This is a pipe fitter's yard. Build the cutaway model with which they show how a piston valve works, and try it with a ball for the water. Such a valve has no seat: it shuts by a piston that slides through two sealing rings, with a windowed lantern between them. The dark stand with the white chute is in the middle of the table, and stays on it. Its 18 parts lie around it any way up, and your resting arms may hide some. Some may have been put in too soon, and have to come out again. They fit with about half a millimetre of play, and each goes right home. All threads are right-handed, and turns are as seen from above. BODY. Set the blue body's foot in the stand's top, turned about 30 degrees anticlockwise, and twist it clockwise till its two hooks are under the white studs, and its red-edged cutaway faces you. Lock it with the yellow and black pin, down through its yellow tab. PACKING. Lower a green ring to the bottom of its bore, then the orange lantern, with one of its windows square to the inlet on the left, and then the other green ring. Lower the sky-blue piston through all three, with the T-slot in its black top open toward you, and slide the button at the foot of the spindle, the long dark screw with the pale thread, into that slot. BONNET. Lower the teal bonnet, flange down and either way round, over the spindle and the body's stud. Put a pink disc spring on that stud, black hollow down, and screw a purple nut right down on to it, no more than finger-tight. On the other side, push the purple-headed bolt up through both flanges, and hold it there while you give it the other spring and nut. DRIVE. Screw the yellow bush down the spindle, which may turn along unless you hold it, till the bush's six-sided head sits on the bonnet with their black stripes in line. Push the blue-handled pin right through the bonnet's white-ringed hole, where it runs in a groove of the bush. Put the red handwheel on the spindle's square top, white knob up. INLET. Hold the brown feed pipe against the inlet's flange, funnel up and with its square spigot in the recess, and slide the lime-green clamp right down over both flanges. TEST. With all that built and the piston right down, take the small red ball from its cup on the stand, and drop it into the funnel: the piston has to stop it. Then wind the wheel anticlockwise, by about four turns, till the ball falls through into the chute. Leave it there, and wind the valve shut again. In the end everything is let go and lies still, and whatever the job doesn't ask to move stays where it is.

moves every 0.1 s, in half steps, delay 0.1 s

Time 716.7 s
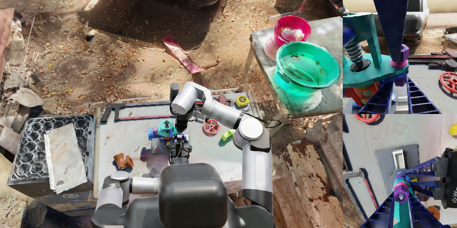C564 R499754355499600499474499404024e556679318 L500766355501518598600500499025e436738282

R502504500500550500490e506516501
R500502498500510500490
hold
hold
hold
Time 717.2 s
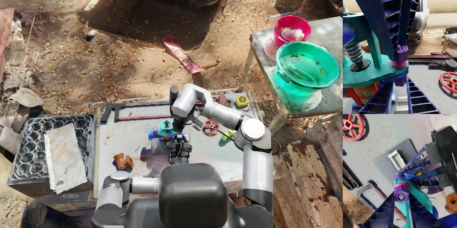C564 R499754355499600499454499411024e557680317 L500766355501518598600500499025e436738282

hold
hold
R502502498500500500514
R502502498500500500508
hold
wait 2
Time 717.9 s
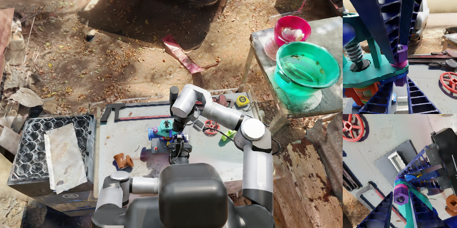C564 R499755355500600499454499411031e557680317 L500766355501518598600500499025e436738282

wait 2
R498498502500460502500
R498498502500420502500
R498500500500410500500
R498500498500410500500
R498498500500410502500
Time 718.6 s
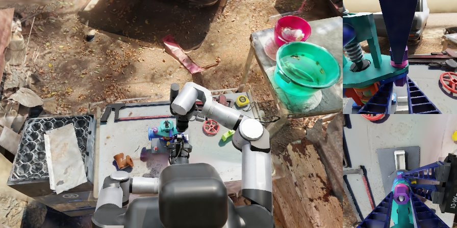C564 R499755355499600499517499401031e555681318 L500766355501518598600500499025e436738282

R500496500500410502500
R500498500500450500500
R498498500500490500500e494508499
hold
hold
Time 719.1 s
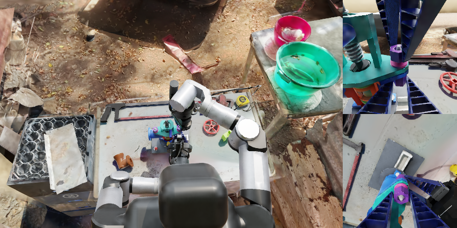C564 R499754356499600499553500415031e552681318 L500766355501518598600500499025e436738282

hold
hold
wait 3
R500500500500500500481
R498500500500500500481
R500500500500500500489
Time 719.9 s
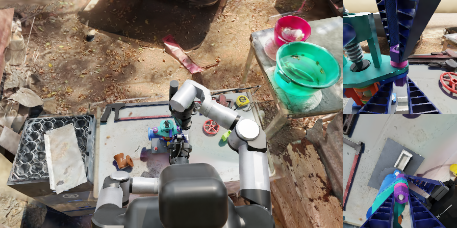C564 R499754355499600499553500415024e553682318 L500766355501518598600500499025e436738282

R500500500500500500489
R500500500500500500489
hold
R500502500
R500502500500540500490
R500504500500580500490
R500504500500590500490
R500504500498590498490
R500504500498590498490
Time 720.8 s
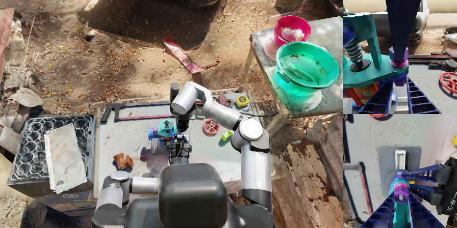C564 R499755355499600499491499400024e556682318 L500766355501518598600500499025e436738282

R500504500500590498490
R500504500502548500490
R500502500502508500490e504510500
hold
hold
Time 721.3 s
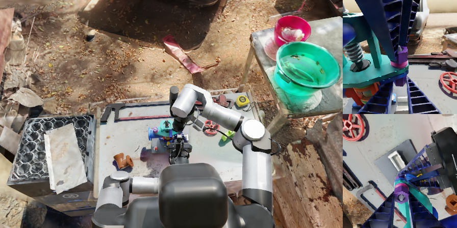C564 R499755355499600499454499411024e557683317 L500766355501518598600500499025e436738282

R500502500500500500514
R500502500500500500508
hold
hold
hold
